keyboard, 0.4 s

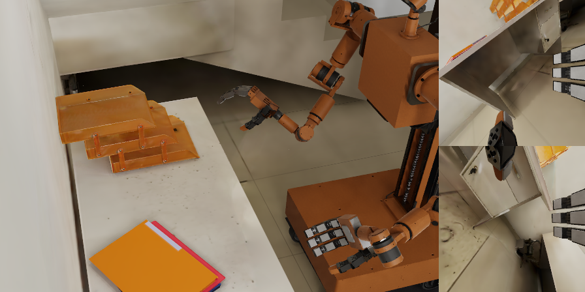R 92 1444 2089, -56 77 -31, 40 -8 -91, 114, tips -129 -30 147, -226 -162 111, -203 -195 109, -175 -221 96. L 379 1501 1303, -81 27 -51, -53 3 85, 121, tips -131 37 143, -216 178 107, -192 209 104, -161 232 94. Base. Head 0 42. Camera 1374, 0 61 80, 100 0 0

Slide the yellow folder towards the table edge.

R> d1 f1 w4 i1 e1 l1 L> r2 e1 x9 thumb 0 3 -1 index 10 -8 6 middle 11 -9 8 ring 10 -9 7
